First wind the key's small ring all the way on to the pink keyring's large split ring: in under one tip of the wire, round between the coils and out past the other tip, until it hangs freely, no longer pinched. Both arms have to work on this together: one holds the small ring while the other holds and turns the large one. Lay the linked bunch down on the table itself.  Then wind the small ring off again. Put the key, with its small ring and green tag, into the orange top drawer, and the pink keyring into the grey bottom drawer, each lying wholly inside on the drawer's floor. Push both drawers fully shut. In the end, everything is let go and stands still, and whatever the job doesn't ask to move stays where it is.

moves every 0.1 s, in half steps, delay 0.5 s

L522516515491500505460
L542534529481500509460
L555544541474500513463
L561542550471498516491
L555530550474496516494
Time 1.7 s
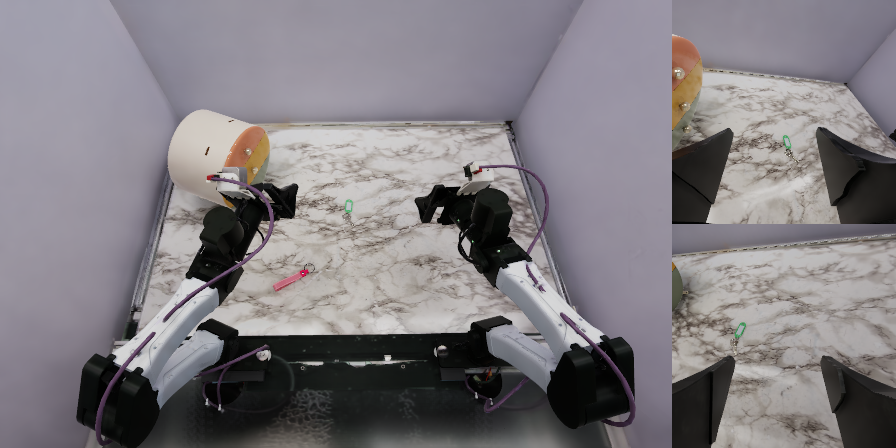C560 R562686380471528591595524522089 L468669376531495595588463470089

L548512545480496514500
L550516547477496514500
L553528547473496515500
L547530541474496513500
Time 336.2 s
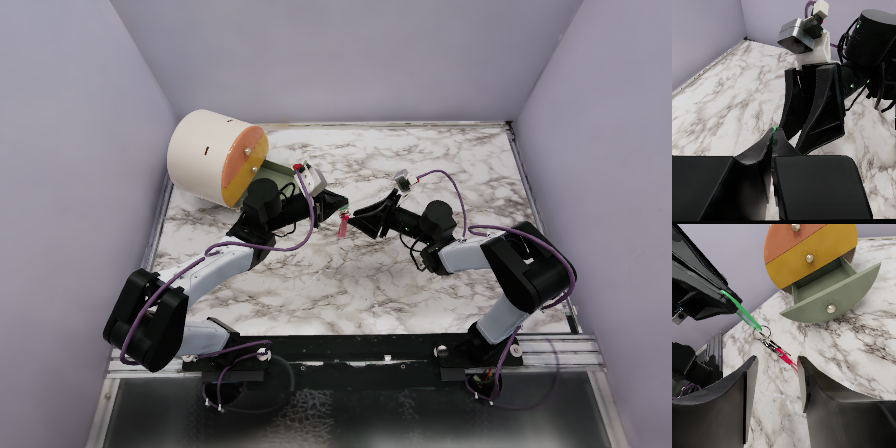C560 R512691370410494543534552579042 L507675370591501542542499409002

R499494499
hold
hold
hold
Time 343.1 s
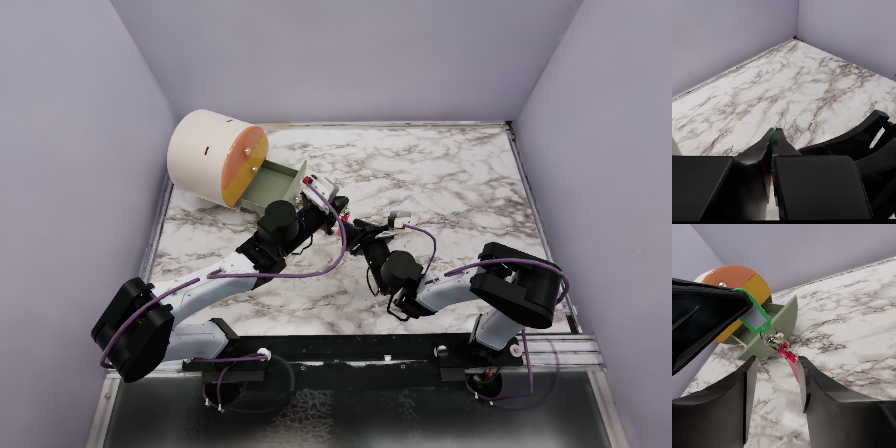C560 R511690366465491593581547535042 L508675371571501571571501429002

R500496500501498501484
R500496500500496500487
R498496504500496500490
R498496507500494500500
R500498511
R500500514499494499500
R498500513499492499500
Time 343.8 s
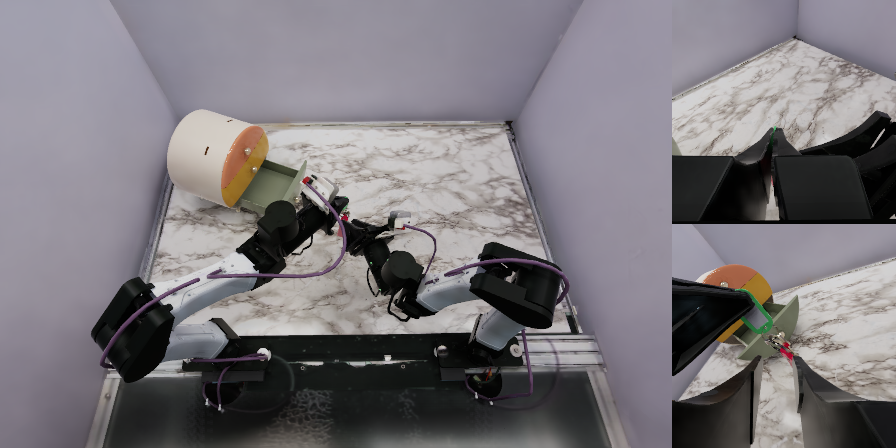C560 R510690365464490593580548536025 L507675371571501571571501429002

R498500513499490499500
R497500511499490499500
R495500510499490499500
R494502508497490497500
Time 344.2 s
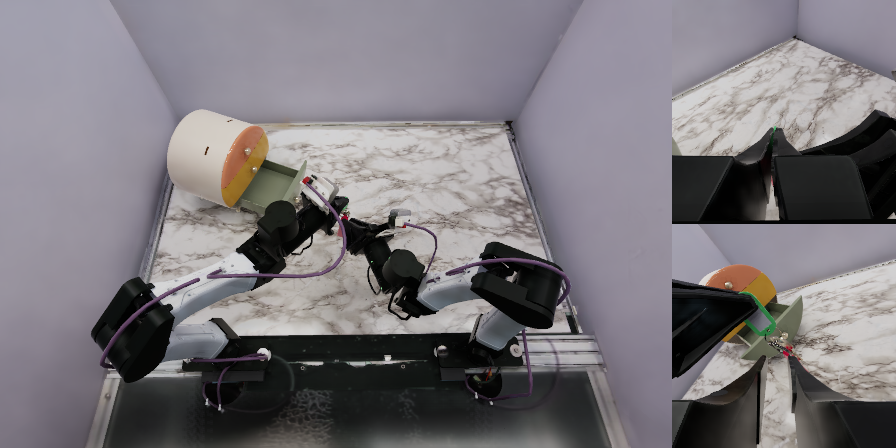C560 R510689366462490592579548538023 L507675371571501571571501429002

R494502508497488497500
R495500510499488499500
R497498508499488499500
R497500506499492499500
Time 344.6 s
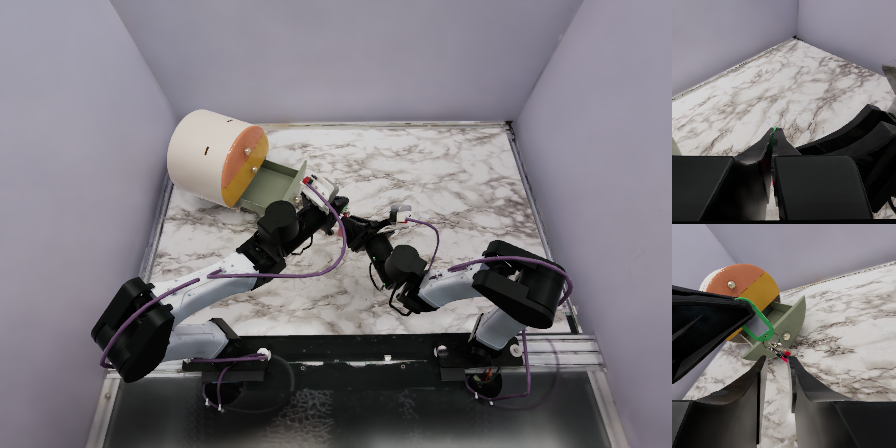C560 R510689368458489590577549542023 L507675371571501571571501429002

hold
hold
hold
R501498504
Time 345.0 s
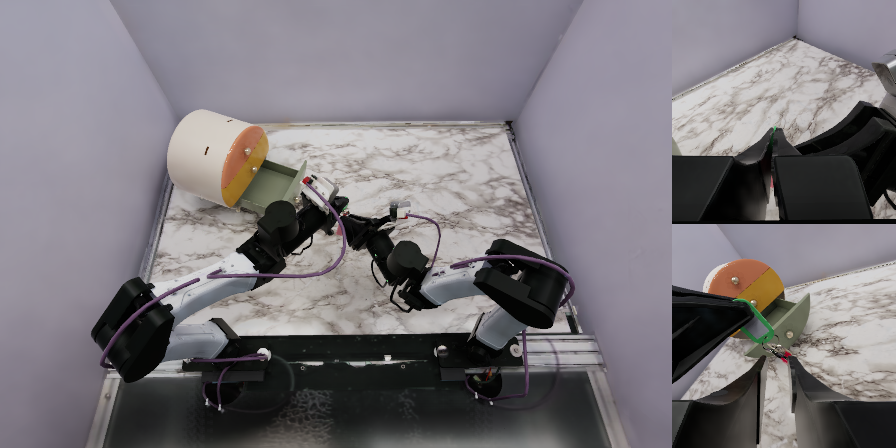C560 R510689369453490588575549546023 L507675371571501571571501429002

R503498506
R501496504
R500496503
R499496501
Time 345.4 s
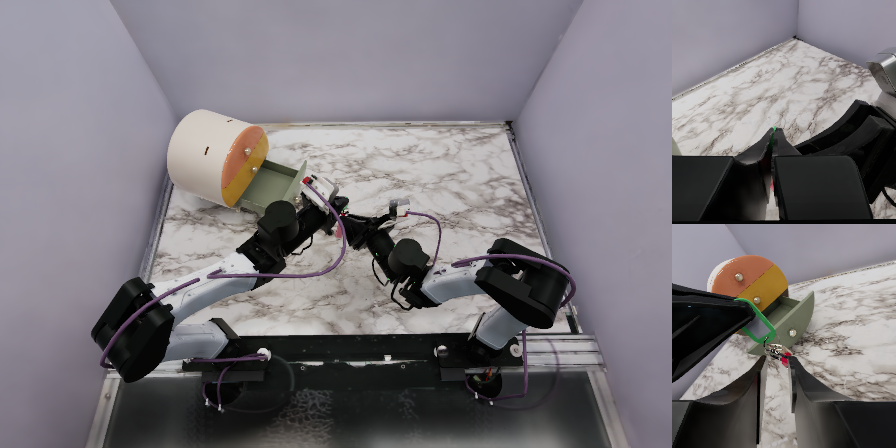C560 R509690369450491586573548548023 L507675371571501571571501429002

R499494501
R499494501
R499494501
R499494501
